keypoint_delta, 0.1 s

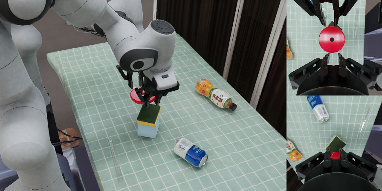R 32 736 867, -7 98 18, -92 0 -38, 30. L -28 735 978, 7 98 -17, -93 0 -37, 30. Camera 901, 0 63 77, 100 0 0

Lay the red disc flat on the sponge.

R511504468494500499502499502 L529504463495499493503500497
